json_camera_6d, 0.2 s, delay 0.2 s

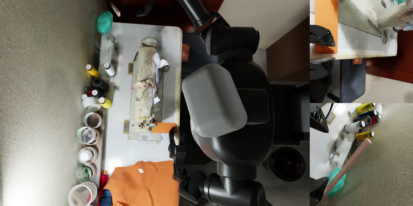R -117 -469 981, -72 48 49, -47 -87 16, 92. L 118 142 1081, 3 -77 63, 100 3 -1, 24. Camera 1113, 0 -16 -99
{"right": {"position": [-0.117, -0.469, 0.981], "rotation": [-0.503, 0.120, -0.856, -0.473, -0.867, 0.157], "gripper": 0.092}, "left": {"position": [0.118, 0.142, 1.081], "rotation": [0.013, -0.633, -0.774, 0.999, 0.031, -0.008], "gripper": 0.024}}

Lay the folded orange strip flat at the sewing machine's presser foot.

{"right": {"position": [-0.117, -0.469, 0.981], "rotation": [-0.503, 0.120, -0.856, -0.473, -0.867, 0.157], "gripper": 0.092}, "left": {"position": [0.110, 0.155, 1.026], "rotation": [0.015, -0.637, -0.770, 0.999, 0.032, -0.007], "gripper": 0.040}}
